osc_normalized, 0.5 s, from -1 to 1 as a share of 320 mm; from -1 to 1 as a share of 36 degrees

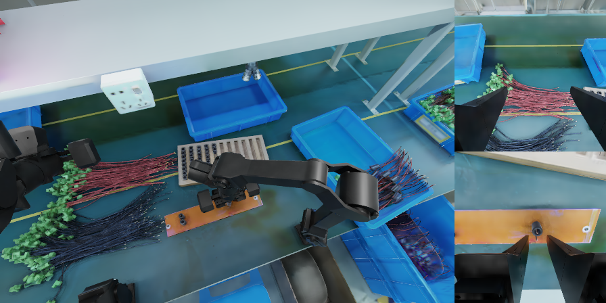R 170 -76 69, -1 -2 -100, 2 -100 2, 24. L 353 299 282, 75 -1 -66, -1 -100 1, 86. Camera 0 -16 715, 47 -15 -87, -30 -95 0

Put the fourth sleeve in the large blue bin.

[0.523, 0.011, -0.016, -0.005, -0.426, -0.192, 0.43, 0.000, 0.000, 0.000, 0.000, 0.000, 0.000, -1.00]
